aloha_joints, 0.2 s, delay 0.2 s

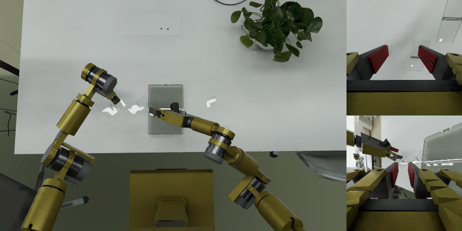R joints -60 107 -138 103 19 -86 -112, 506 57 208, 32 67 -67, 3 -71 -70, 21. L joints -150 -99 132 -38 -32 92 17, 610 264 51, 0 -1 -100, -76 -65 1, 62. Camera 323 -14 1356, 14 0 -99, -1 -100 0
[-2.612, -1.735, 2.312, -0.655, -0.555, 1.598, 0.300, 0.74, -1.056, 1.868, -2.407, 1.792, 0.335, -1.496, -1.961, 0.26]

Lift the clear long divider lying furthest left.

[-2.482, -1.644, 2.315, -0.961, -0.546, 1.721, 0.240, 0.74, -1.064, 1.862, -2.400, 1.797, 0.341, -1.494, -1.960, 0.25]
